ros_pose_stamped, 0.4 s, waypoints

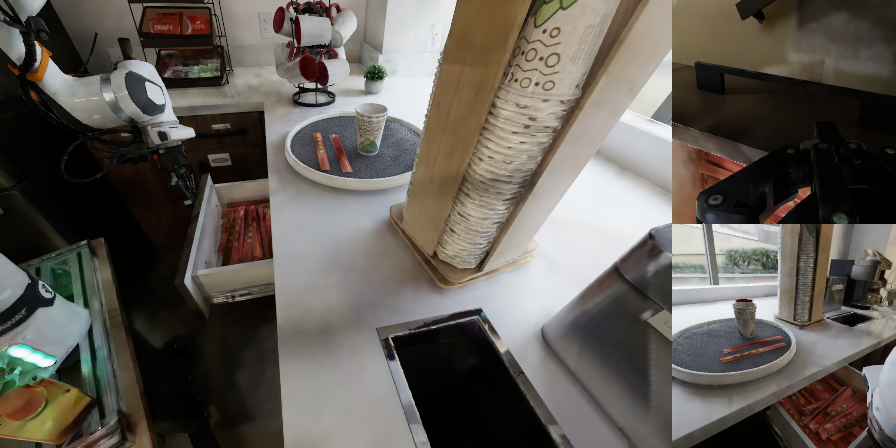R 330 175 -61, -7 -43 -90, 38 82 -42, 0. Camera 282 -508 416, 46 57 -68, 79 -62 1
pose: {position: {x: 0.3297, y: 0.1749, z: -0.0615}, orientation: {x: 0.195, y: 0.955, z: -0.223, w: 0.010}}
gripper: {position: 0.0000}

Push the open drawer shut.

pose: {position: {x: 0.4091, y: 0.1356, z: -0.0670}, orientation: {x: 0.169, y: 0.943, z: -0.250, w: 0.138}}
